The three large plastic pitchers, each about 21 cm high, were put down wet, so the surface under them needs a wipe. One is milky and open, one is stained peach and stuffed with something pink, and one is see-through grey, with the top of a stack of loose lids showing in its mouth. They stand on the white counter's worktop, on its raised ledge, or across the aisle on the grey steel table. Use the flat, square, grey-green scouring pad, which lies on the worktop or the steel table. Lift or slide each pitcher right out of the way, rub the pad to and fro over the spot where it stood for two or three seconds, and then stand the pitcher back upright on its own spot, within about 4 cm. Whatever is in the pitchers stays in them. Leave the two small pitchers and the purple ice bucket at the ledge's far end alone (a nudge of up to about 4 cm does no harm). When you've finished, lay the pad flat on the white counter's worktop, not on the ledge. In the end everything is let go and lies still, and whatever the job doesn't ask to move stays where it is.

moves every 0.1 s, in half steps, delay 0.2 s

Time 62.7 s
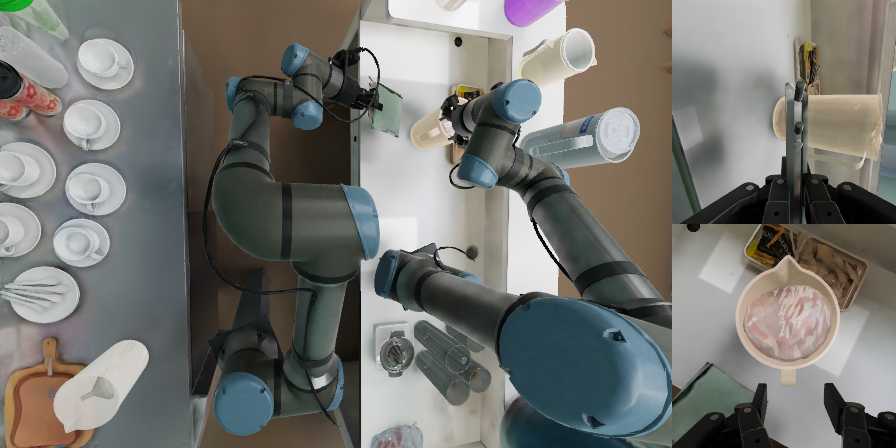C603 R625685303522597512548500412055 L588715324589544486543410493009

hold
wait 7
R501510501
R503520500
R506538503
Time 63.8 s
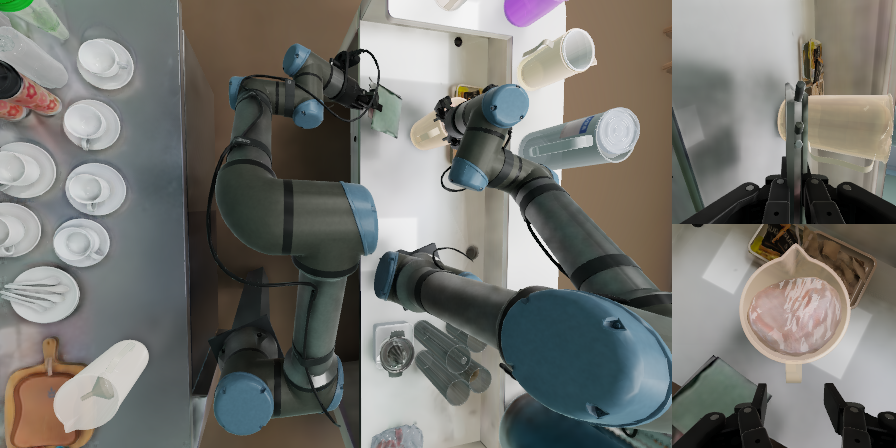C603 R624687304523597513549500413055 L588718324589544485543410493009

R508552503500502500500
R511560506
R513562504
R511554503
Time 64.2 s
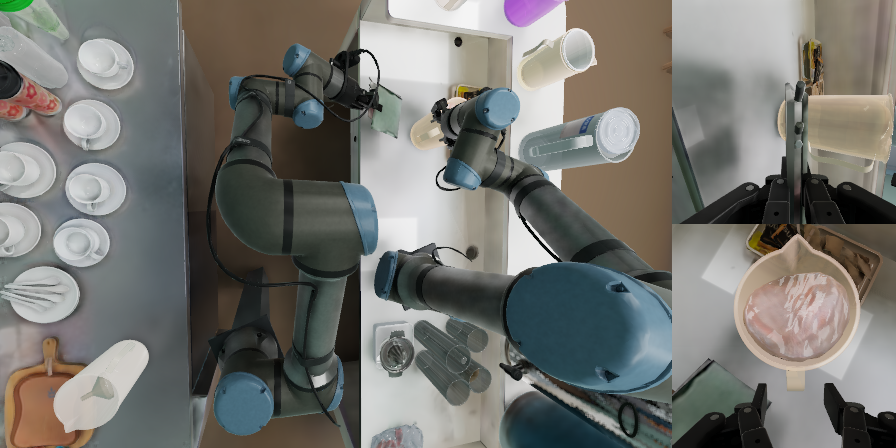C603 R625694305523597513548500412055 L588718324589544485543410493009

R508550503
R507536501
R504528501
R503514500
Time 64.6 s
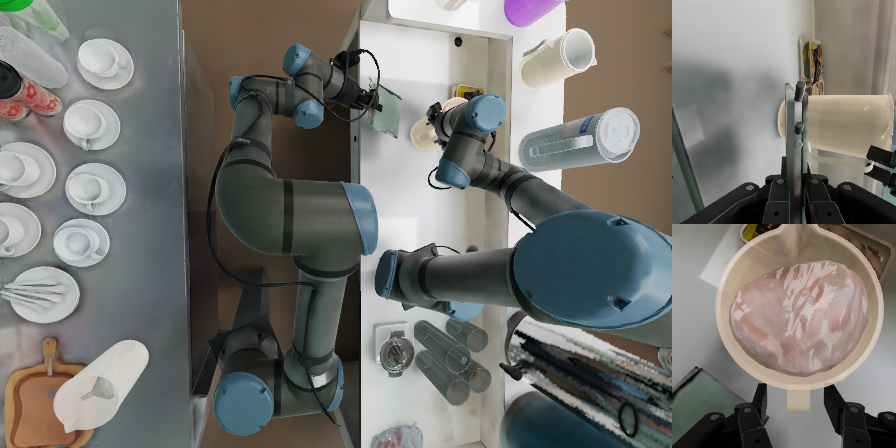C603 R627704306523597513548500412055 L588718324589544485543410493009

R500508500
R501502499500500500460
R501502499500500500460
R501502499500500500460
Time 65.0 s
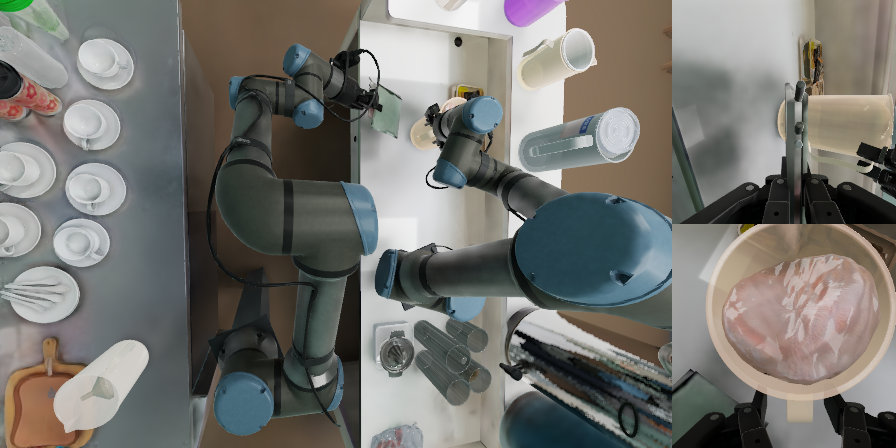C603 R627706306523597513548500412055 L588718324589544485543410493009

R499502499499500501462
R499500499499500501478
R499500499499500501480
R500500500500500500480
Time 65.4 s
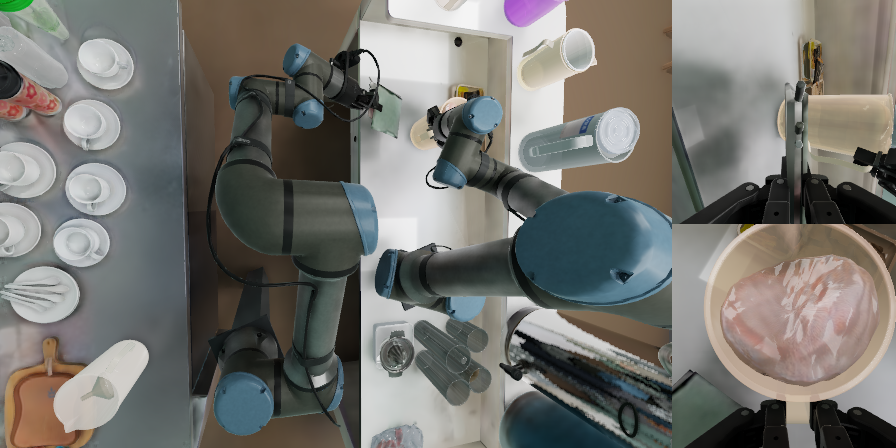C603 R627707306523597513548500412021 L588718324589544485543410493009

R500500500500500500480
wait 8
R500496500
R500494500
R501482501
R501470504
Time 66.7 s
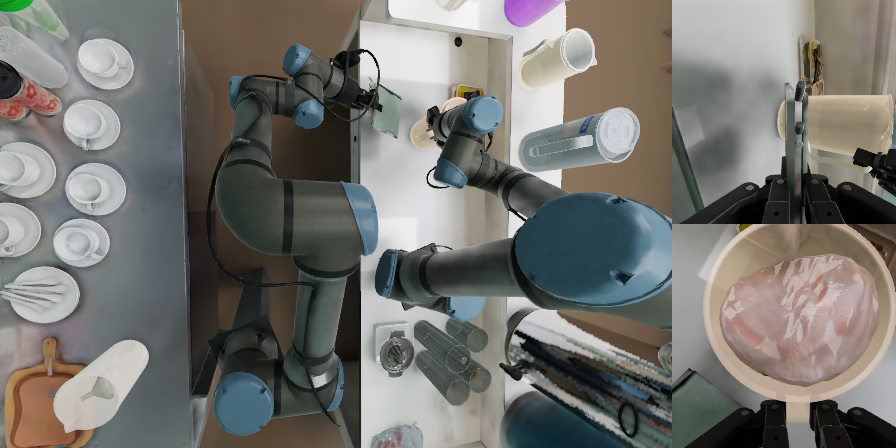C603 R627706305522597512548500412021 L588718324589544485543410493009

R497452503
R493444499
R476436490
R463434483
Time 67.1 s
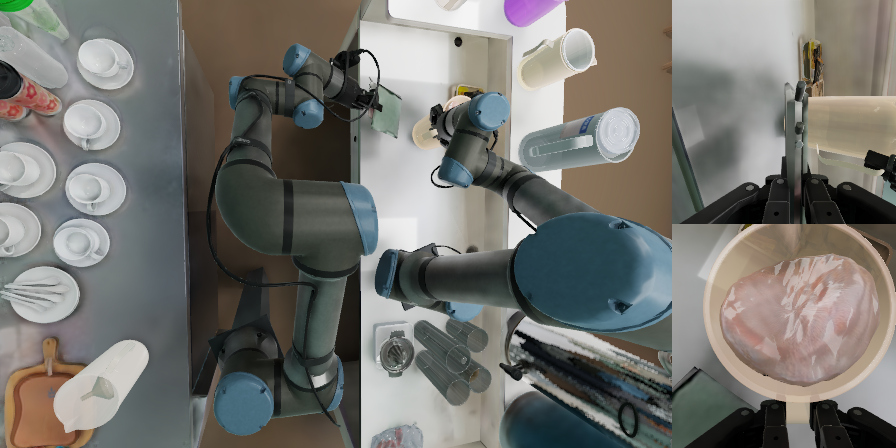C603 R627701305522597512548500412021 L588718324589544485543410493009

R444434471 L510502499
R434436464 L520506497
R424440457 L545518492
R421440454 L564532488
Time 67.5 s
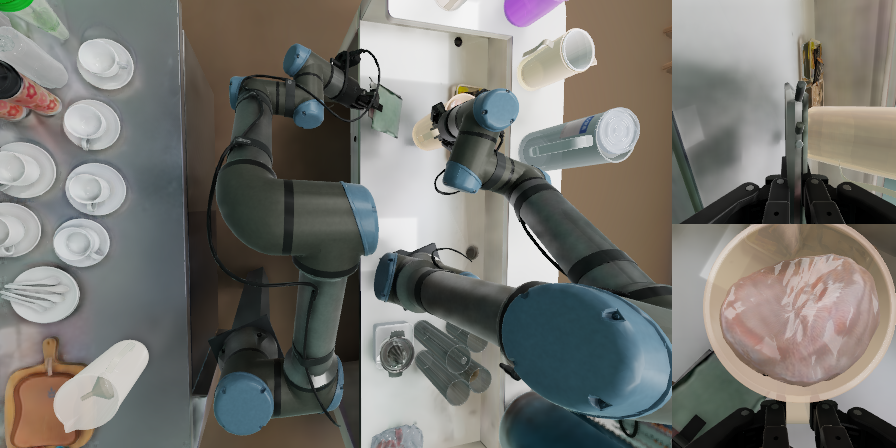C603 R619689301522597512548500412021 L589718324589544485544410493009

R418442454 L581544482
R418442454 L582548481
R417440456 L571554484
R418440454 L557556486
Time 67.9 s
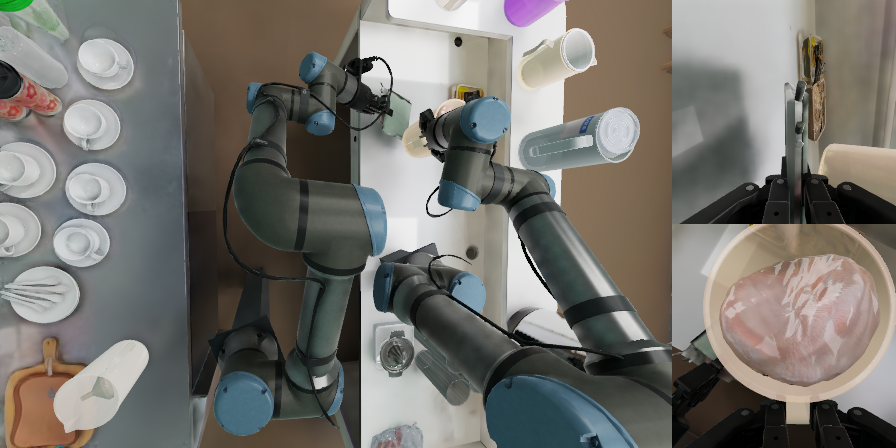C603 R605679292522597512548500412021 L601722322589544486544410493009

R424442457 L534556492
R430448460 L524554493
R448460470 L510548496
R462472479 L506542497
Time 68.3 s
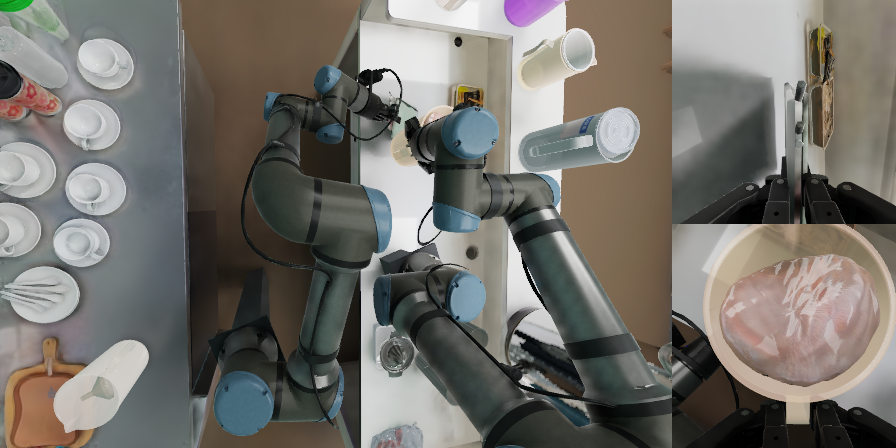C603 R591669284522597512548500412021 L610731320589544486544410493009

R483484491 L500532497
R493492499 L500526497
R500496503 L499520496
L499516496
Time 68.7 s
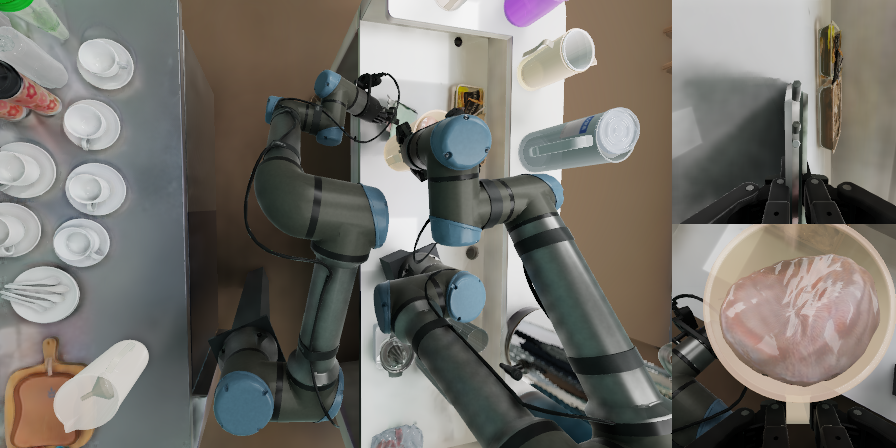C603 R584665280522597512548500412021 L612736320589544486543410492010

L499516496
L499516496
L499516496
L497514494
L497514494
L497514494
L497514494
L526514489
L552512485
L599512478
L622514473
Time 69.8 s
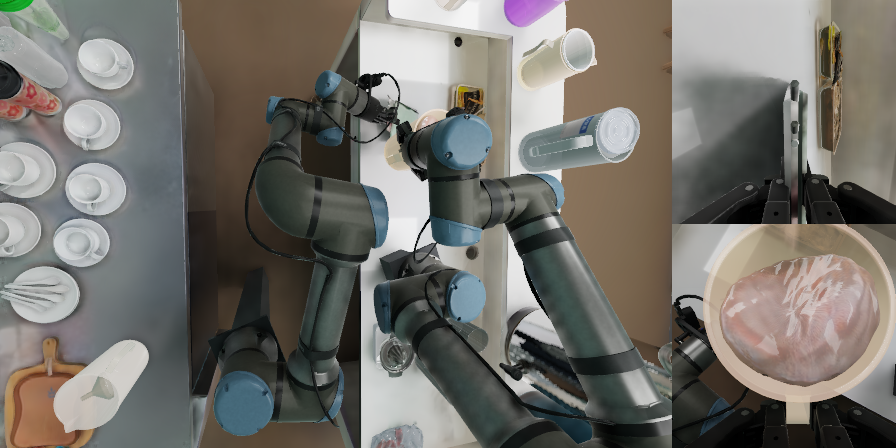C603 R584664280522597512548500412021 L614737320589544486543410492010

L610514475
L581514479
L530514513
L501514538
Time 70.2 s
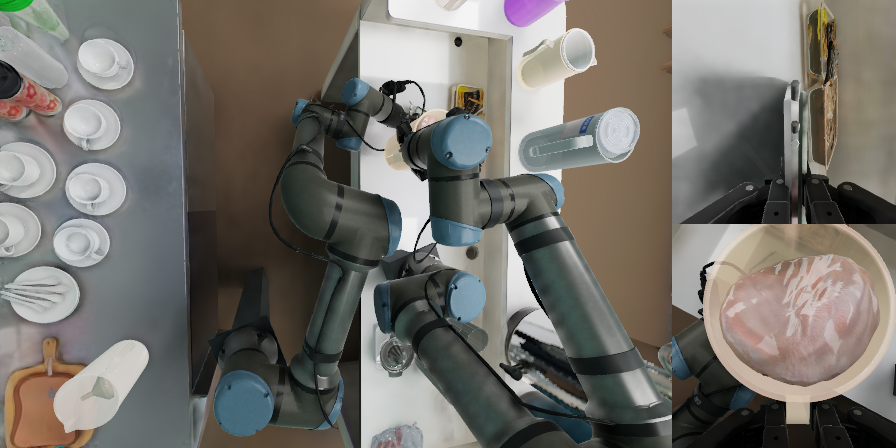C603 R584664280522597512548500412021 L633737317589544486543410492010

L480514556
L477514556
L479514513
L479514470
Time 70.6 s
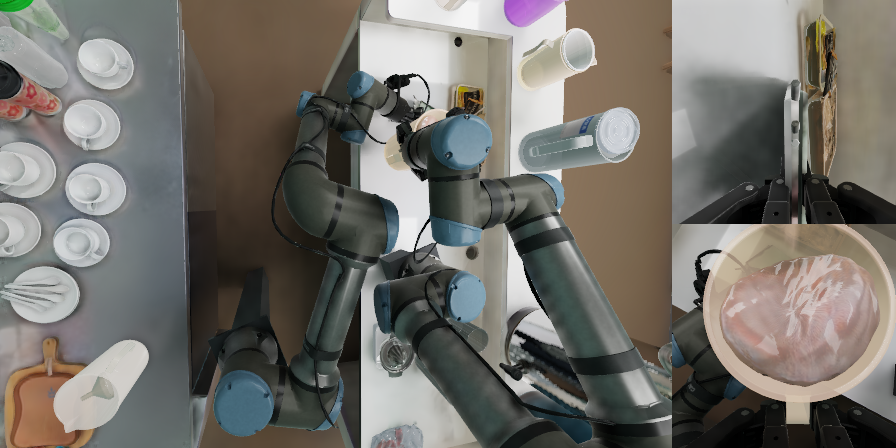C603 R584664280522597512548500412021 L635737323589544485543410492010

L472514421
L470512404
L472512412
L478510435
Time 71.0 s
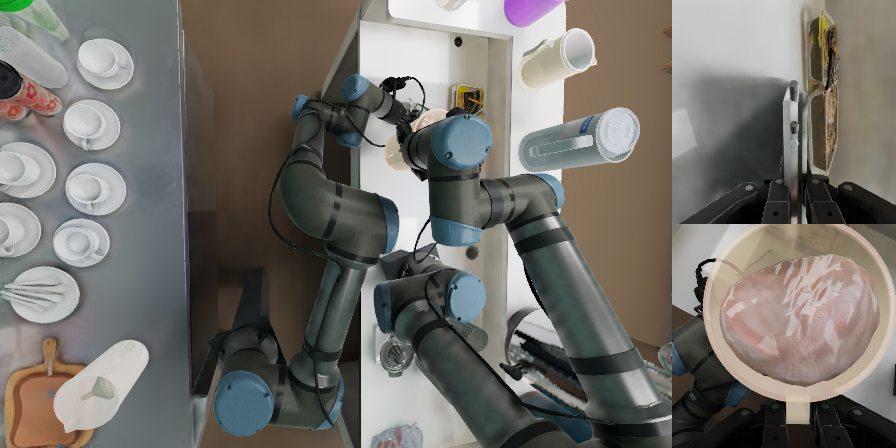C603 R584664280522597512548500412021 L632737317589543486543410492011

L489510491
L496510530
L501510581
L501512598
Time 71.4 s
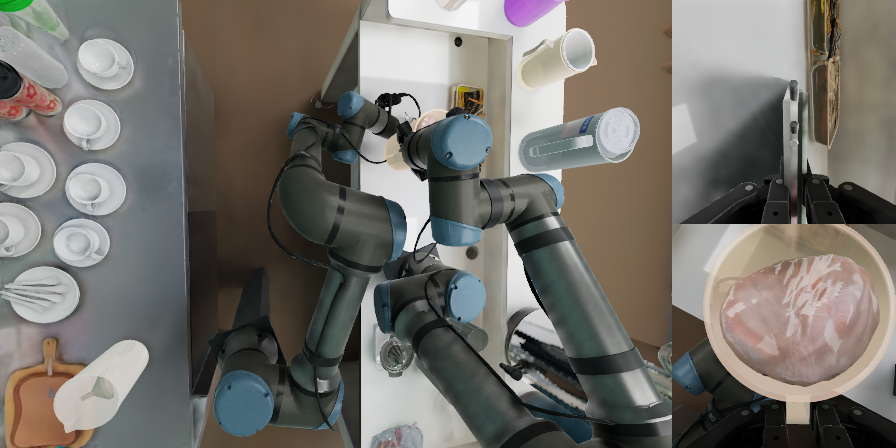C603 R584664280522597512548500412021 L629737310589544485543410492010

L499512588
L498512564
L490514507
L482514470
